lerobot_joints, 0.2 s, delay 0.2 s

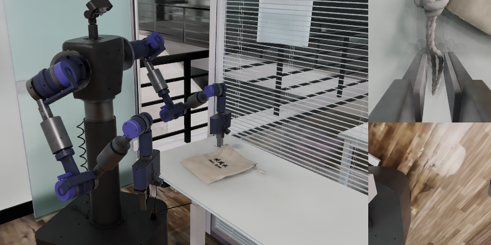R joints 119 -70 -68 -105 13 138 -5, 423 -466 112, 1 2 -100, 1 -100 -1, 90. L joints 54 92 -77 -87 -8 121 -15, 485 303 33, 0 0 -100, -31 -95 0, 13. Camera 977 -1620 878, -32 88 -34, 94 34 0
{"right_j1.pos": 119.0, "right_j2.pos": -69.9, "right_j3.pos": -67.6, "right_j4.pos": -104.7, "right_j5.pos": 12.8, "right_j6.pos": 138.3, "right_j7.pos": -4.8, "right_grip.pos": 100, "left_j1.pos": 54.3, "left_j2.pos": 92.4, "left_j3.pos": -76.7, "left_j4.pos": -86.7, "left_j5.pos": -8.5, "left_j6.pos": 121.0, "left_j7.pos": -14.7, "left_grip.pos": 15}

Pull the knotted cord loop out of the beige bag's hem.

{"right_j1.pos": 119.0, "right_j2.pos": -69.9, "right_j3.pos": -67.6, "right_j4.pos": -104.7, "right_j5.pos": 12.8, "right_j6.pos": 138.3, "right_j7.pos": -4.8, "right_grip.pos": 100, "left_j1.pos": 51.7, "left_j2.pos": 90.1, "left_j3.pos": -74.5, "left_j4.pos": -82.9, "left_j5.pos": -12.6, "left_j6.pos": 118.9, "left_j7.pos": -4.9, "left_grip.pos": 0}
